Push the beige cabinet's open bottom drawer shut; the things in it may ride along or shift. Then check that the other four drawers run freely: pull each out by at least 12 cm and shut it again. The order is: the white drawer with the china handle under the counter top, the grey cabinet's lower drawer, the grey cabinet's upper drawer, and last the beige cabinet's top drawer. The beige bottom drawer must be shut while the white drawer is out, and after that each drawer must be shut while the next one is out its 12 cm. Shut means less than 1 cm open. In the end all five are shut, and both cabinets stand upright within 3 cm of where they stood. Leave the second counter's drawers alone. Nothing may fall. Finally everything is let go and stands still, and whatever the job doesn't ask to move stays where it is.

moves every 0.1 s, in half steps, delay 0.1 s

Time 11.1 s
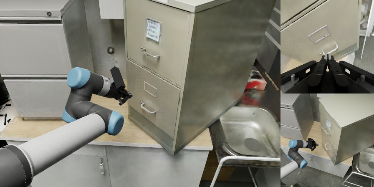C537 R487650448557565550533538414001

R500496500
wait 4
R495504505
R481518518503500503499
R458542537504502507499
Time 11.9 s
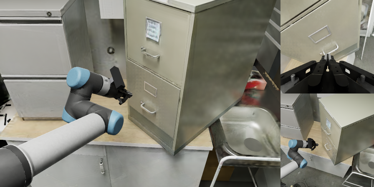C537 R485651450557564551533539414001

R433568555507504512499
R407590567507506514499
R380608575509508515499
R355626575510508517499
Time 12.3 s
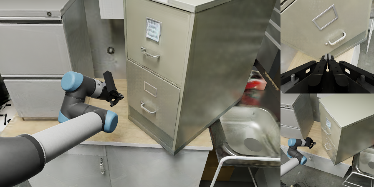C537 R470664460554566552527545415001

R332640569512510517499
R313652556514510518499
R296662540512510517499
R288664517514510518499
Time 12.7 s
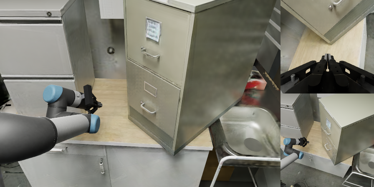C537 R438690471550567555516555418001

R283666495515508516499
R287664471517508515499
R298658452515508514499
R312650435515508514499
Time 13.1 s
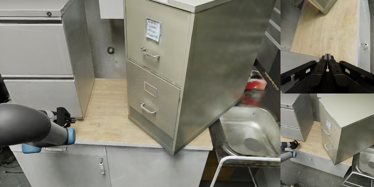C537 R394722467546566560505565425001

R332636423516506512499
R355622419514504512499
R380606419512504509499
R407586427510502509499
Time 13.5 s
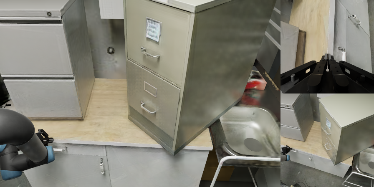C537 R371741454543564564498572430001

R434564442509502506499
R462540464505500503499
R484520482
R498508493
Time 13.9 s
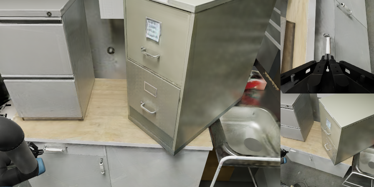C537 R362749447542562567496575434001

R501506496
R500506498
R500506498
R500504498
R500504498
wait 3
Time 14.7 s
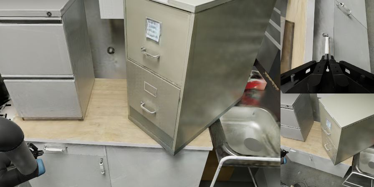C537 R362749447542562567496574433001

R504506509500500500524
R508512518500500500524
R509512521500500500523
R510514519500500500513
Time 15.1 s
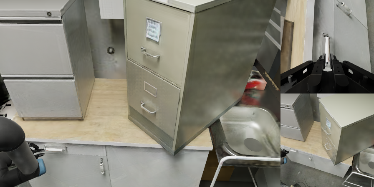C537 R363751449542562567496574433024

R512516519
R515520524
R515518524
R512514519
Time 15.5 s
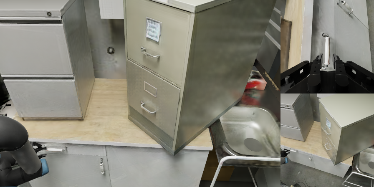C537 R365754452542562567496574433025

R510512517
R510512517
R510514519
R510512517
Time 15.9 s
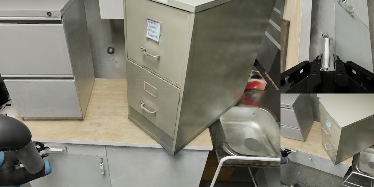C537 R367757455542562567496574433025

R508512516
R509510515
R507510514
R506506510
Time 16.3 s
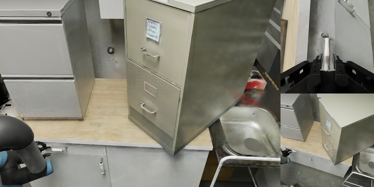C537 R368759457542562567496574433025

R506506510
R506504510
R505506512
R506504510
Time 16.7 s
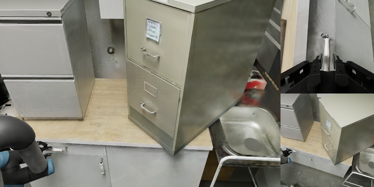C537 R369760458542562567496574433025

R506506510
R506504510
R504504509
R502502507
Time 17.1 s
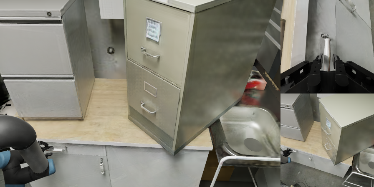C537 R369761459542562567496574433025

R502502507
R504502507
R504504507
R504504507
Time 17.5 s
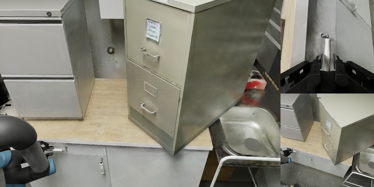C537 R370761460542562566496574433025

R502504507
R504502507
R504502507
R504502507
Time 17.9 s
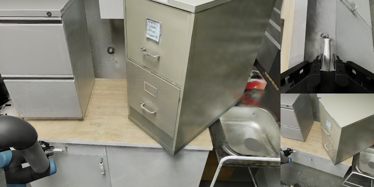C537 R370762460542562566496574433025

R502504507
R502504507
R503502505
R503500505
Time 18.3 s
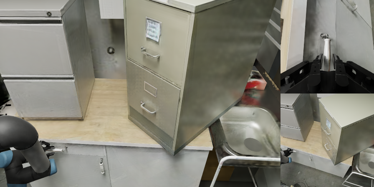C537 R370763461542562567496574433025

R503498503
R501500502
R501500502
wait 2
R500498502500500500494
R500498500500500500494
R500498500500500500488
R500498500500500500494
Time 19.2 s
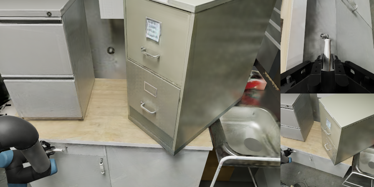C537 R371763461542562566496574433019

R500498500500500500488
R500500498500500500493
R500500498500500500487
R500500498500500500488
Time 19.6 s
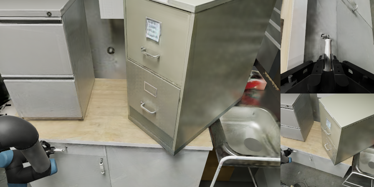C537 R371762461542562567496575433012

R499500496500500500488
R500500494500500500488
R499500487
R499500481
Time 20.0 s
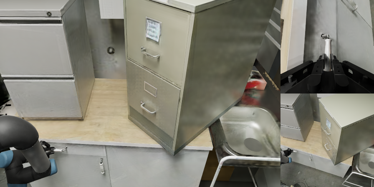C537 R370762461542562567496575433012

R499500473
R498500468
R499500465
R499500465
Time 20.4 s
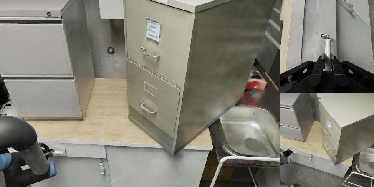C537 R370762456542562567496575433012

R499500465
R499500465
R498500467
R498500467
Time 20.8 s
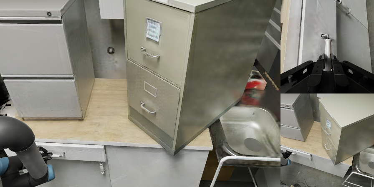C537 R370762450542562567496575433012

R498500467
R499500465
R499500465
R499500465
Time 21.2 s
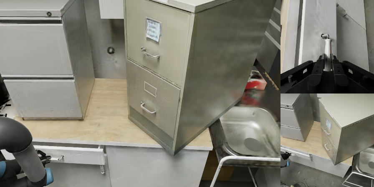C537 R369762443542562567496575433012

R498500467
R499500471
R499500479
R499500481
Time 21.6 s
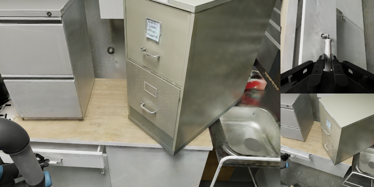C537 R369762439542562567496575434012

R499500479
R500500477
R499500479
R499500481
